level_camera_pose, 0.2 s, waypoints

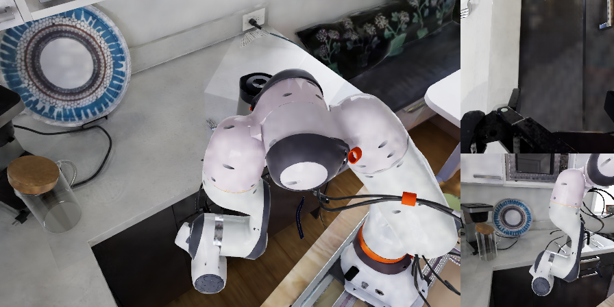R -70 993 620, -7 48 88, 29 85 -44, 88. Camera 936, 0 76 65, 100 0 0
R482748405493548588529585456088

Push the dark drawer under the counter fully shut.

done
